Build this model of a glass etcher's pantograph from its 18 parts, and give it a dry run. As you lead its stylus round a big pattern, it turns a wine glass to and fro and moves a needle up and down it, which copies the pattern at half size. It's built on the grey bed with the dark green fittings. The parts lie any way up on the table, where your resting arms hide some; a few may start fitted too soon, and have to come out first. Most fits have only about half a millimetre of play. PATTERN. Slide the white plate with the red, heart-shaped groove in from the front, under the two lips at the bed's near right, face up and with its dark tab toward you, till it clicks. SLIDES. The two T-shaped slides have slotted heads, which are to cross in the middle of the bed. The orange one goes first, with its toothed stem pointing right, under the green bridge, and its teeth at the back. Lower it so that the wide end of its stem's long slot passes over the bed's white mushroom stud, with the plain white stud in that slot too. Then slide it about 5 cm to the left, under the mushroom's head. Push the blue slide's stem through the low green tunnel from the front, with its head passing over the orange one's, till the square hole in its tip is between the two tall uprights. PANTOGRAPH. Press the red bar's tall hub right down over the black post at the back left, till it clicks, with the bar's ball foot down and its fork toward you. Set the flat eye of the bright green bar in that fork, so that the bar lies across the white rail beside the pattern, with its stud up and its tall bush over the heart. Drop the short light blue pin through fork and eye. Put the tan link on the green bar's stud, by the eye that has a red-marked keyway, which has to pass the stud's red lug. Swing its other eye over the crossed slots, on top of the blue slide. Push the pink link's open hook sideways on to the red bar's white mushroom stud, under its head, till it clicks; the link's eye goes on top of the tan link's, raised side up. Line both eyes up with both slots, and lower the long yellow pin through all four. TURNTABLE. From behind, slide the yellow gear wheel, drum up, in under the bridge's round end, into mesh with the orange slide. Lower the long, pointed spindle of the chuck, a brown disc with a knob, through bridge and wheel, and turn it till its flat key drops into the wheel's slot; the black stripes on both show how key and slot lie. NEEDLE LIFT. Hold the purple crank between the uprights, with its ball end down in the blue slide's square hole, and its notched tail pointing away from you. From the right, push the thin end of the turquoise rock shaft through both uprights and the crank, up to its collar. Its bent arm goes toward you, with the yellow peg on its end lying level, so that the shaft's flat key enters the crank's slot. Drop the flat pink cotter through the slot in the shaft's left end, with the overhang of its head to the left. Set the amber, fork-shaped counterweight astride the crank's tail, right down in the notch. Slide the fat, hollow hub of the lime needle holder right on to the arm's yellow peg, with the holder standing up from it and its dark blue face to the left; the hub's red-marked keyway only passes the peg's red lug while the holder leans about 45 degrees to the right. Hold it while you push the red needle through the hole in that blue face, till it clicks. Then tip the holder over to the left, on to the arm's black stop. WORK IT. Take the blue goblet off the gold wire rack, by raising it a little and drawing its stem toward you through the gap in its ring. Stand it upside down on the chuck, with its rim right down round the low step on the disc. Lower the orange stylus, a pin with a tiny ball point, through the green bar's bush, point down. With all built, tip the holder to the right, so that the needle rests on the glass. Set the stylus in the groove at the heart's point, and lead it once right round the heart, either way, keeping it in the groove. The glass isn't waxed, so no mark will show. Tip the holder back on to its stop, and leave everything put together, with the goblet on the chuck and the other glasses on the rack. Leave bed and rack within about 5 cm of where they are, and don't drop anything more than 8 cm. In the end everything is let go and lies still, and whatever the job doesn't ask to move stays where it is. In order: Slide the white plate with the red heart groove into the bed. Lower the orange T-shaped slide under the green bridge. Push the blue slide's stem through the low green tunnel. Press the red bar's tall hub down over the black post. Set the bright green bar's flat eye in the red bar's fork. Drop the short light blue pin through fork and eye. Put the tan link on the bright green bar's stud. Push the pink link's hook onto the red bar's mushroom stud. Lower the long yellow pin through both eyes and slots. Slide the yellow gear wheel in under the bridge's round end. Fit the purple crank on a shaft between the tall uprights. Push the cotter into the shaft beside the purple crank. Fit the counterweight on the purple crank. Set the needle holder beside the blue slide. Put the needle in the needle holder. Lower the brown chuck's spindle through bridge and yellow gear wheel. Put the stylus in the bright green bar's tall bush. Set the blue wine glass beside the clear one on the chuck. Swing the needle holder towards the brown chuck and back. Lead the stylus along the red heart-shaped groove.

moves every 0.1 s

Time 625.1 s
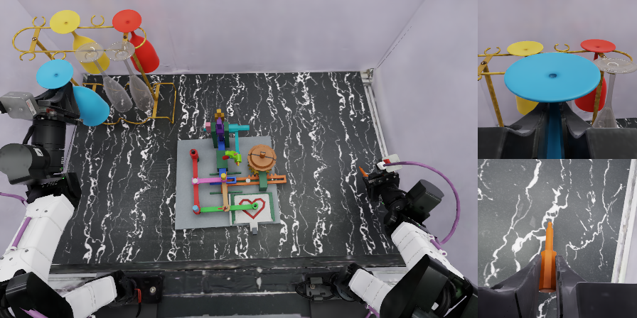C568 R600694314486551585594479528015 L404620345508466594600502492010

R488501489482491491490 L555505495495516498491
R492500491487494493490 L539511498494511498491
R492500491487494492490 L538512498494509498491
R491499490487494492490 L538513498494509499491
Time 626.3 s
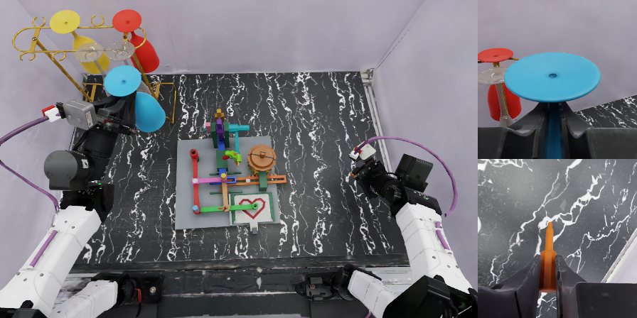C568 R592690310484579560579474555015 L442618338534465587593500463010

R492496491486492491490 L540513497496503502491
R494497494489494493490 L531514499496502502491
R494499491488494493490 L530513499497501502491
R494499490486494492490 L531514500497501502491
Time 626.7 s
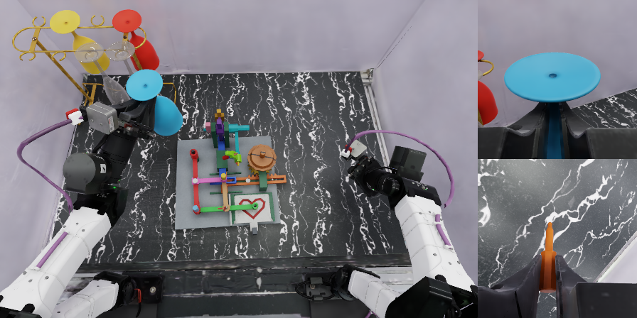C568 R590688309486585551573475563015 L453618336539465585591499458010

R492496491485492491490 L540514498497503502491
R494496493488494492490 L533514500497503503491
R495497490487494492490 L531515502498502503491
R495498489486494491490 L532514503499501503491
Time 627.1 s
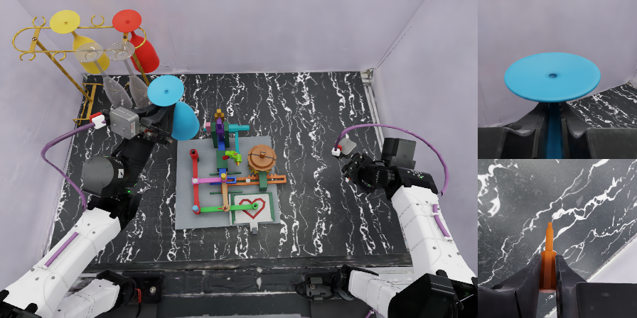C568 R587687309488591541566477571015 L464620334544466583588499453010

R493496490484493490490 L542513500499503502491
R495496491488494492490 L535511500499503503491
R496496489487494492490 L533508501500503502491
R497496487486494491490 L534504501502502502491
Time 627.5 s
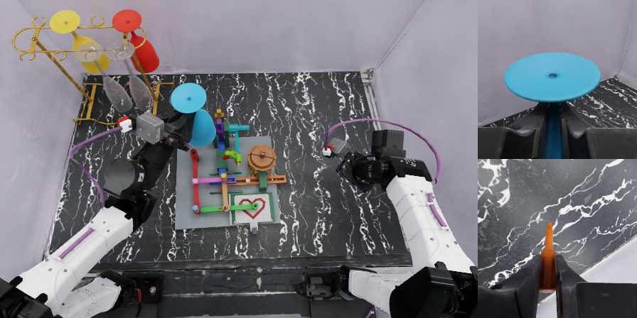C568 R584685308493595530560480578015 L475624332549468581585499447010

R494495489485492490490 L543503499502504501491
R495496491488494492490 L537501500502504501491
R496496489487494492490 L535496501504504501491
R497496488486495491490 L535492501505504500491
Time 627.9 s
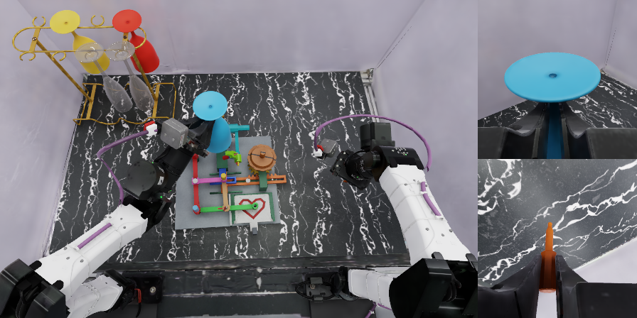C568 R582684307497598521553484583015 L486628330555470578581499442010

R495494489485493490490 L544493498506505499491
R496496489488494492490 L538495498505505500491
R498495487488495492490 L537498499504506500491
R500495487488495492490 L537499499505507499491
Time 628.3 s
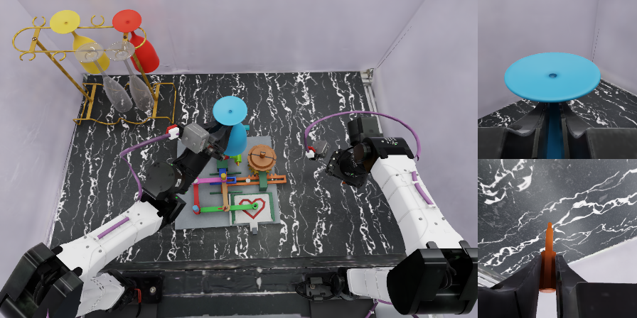C568 R579683306502599512547489588015 L497630328560469573577499436010

R498494489487494492490 L543498498505509499491
R497494490487494491490 L550506494505513499491
R497494488487494491490 L550510493505516500491
R499495488489495492490 L538504494505513499491
